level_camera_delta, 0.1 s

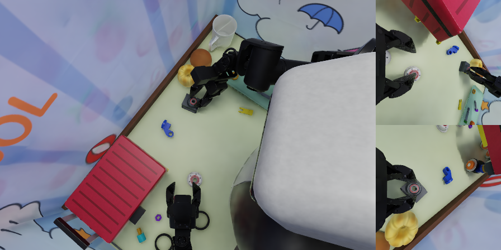R 24 818 271, -49 85 -21, -40 0 92, 33. L -15 804 -49, 1 76 65, 100 0 -1, 59. Camera 871, 0 98 21, 100 0 0

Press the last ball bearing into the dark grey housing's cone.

R500500500500500500509 L500500500500500500501
